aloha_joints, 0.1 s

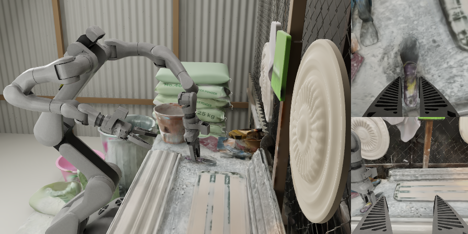R joints -128 3 8 -164 6 -17 5, 343 -258 217, 94 -1 -35, -1 -100 -1, 118. L joints -43 -1 127 -59 -161 42 46, 532 -14 22, 14 6 -99, -32 -94 -10, 44. Camera 608 -1699 865, -10 93 -34, 99 11 0
[-0.744, -0.015, 2.211, -1.038, -2.804, 0.732, 0.806, 0.37, -2.234, 0.060, 0.134, -2.862, 0.099, -0.289, 0.085, 0.99]

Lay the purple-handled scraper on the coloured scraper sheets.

[-0.739, -0.022, 2.210, -1.013, -2.806, 0.752, 0.802, 0.00, -2.234, 0.060, 0.134, -2.862, 0.099, -0.289, 0.085, 0.99]
